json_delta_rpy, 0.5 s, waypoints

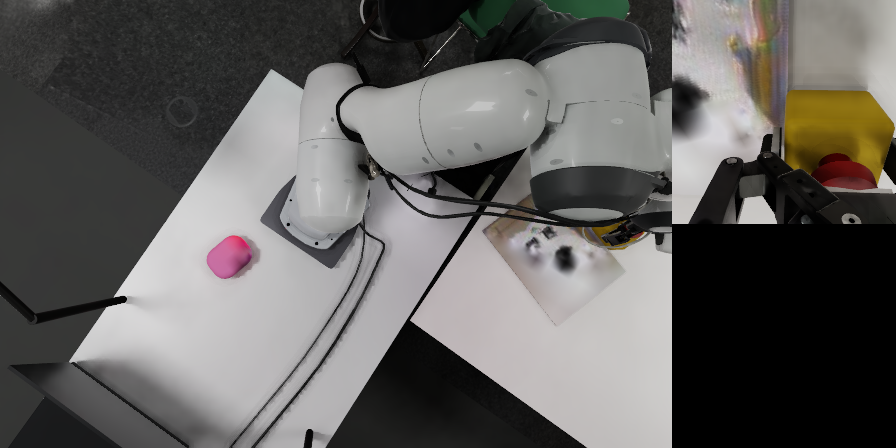R 616 291 17, 15 -9 -98, 35 94 -3, 74. Camera 89 -130 954, -4 6 -100, 83 56 0

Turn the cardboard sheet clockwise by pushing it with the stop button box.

{"arm": {"position": {"x": -0.1, "y": -2.5, "z": -1.9}, "rotation": {"roll": 1.4, "pitch": -0.6, "yaw": -0.3}}}
